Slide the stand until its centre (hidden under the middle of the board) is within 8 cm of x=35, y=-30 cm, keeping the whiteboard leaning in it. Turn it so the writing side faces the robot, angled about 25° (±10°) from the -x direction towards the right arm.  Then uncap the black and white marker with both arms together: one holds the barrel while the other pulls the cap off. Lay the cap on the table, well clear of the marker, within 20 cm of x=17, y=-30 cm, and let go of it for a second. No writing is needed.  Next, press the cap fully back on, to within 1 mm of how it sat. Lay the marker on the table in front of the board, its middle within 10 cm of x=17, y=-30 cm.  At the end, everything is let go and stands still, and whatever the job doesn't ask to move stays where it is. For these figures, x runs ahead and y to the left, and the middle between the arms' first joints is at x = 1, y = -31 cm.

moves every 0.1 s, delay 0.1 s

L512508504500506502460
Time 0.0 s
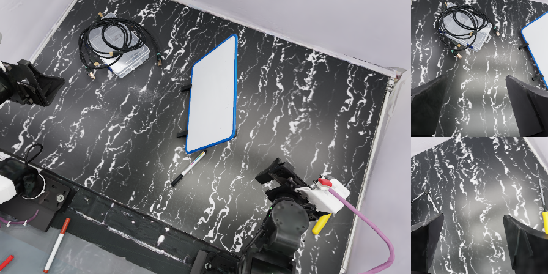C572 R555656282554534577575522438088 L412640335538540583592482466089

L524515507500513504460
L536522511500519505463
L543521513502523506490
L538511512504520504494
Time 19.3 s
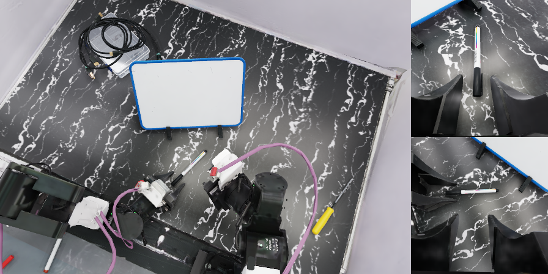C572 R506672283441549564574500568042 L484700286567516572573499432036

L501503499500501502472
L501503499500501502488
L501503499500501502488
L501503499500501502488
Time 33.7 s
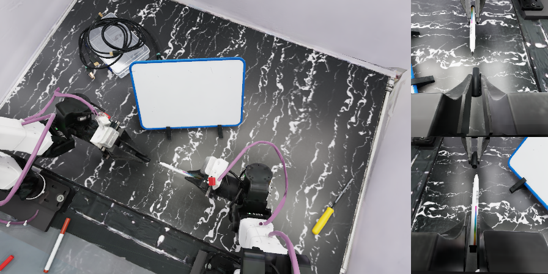C572 R491683286409517538538500592009 L463684296590519461461496408014

L509494501
L507493503
L506493503
L506494503
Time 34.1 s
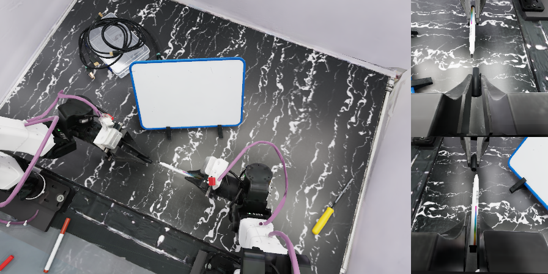C572 R491683286409517538538500592009 L464684296590520462462495408014

L506494502
L505495502
L503496501
hold
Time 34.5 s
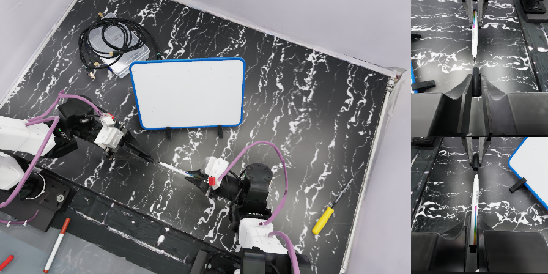C572 R491683286409517538538500592009 L466683296591519462462497408014

hold
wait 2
L502499499
L505499498
L506499498
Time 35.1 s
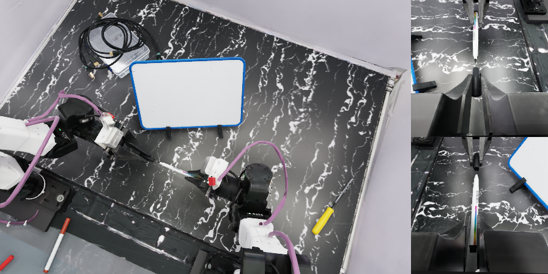C572 R491683286409517538538500592009 L466683296591519462462497407014

L505500499
L502501501
hold
hold
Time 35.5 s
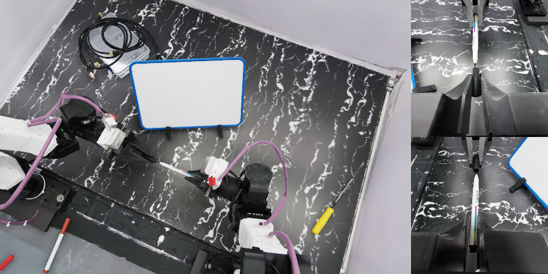C572 R491683286409517538538500592009 L467682296591519462462498408014

hold
L501501501
L501502500
L502501500
L502501500
L502500499
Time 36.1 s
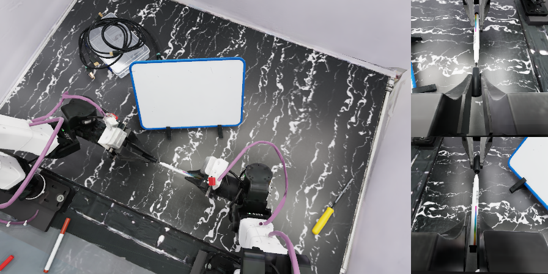C572 R491683286409517538538500592009 L468683296591519463462497407014

L502500499
L502500498
L501500498
L502500498
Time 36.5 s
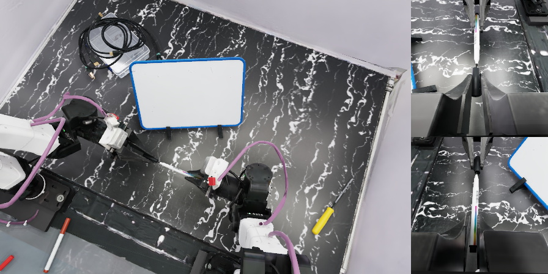C572 R491683286409517538538500592009 L468683296591519463462497407014

L502500499
hold
hold
hold
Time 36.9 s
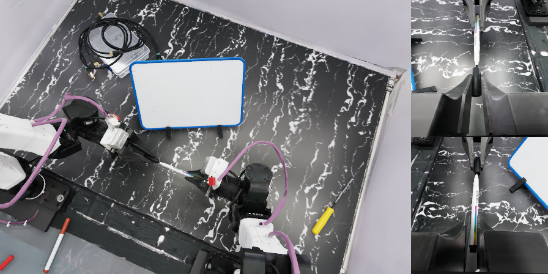C572 R491683286409517538538500592009 L469683296591519463462497407014

hold
L500499498
L501498497
L503498497
L504498497
L506497498
